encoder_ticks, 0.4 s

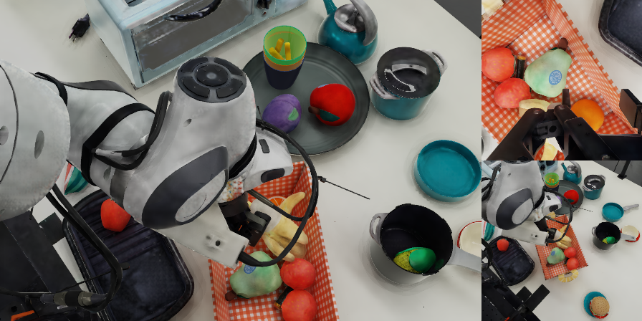R joints -9 6 9 -145 -11 147 -13, 445 -10 142, -7 -9 -99, -39 92 -6, 55. Camera 280 -258 960, 28 35 -89, 78 -63 0
1944,2114,2152,404,1921,3723,1898,55

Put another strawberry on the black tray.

1923,2194,2042,451,1738,3817,2045,56
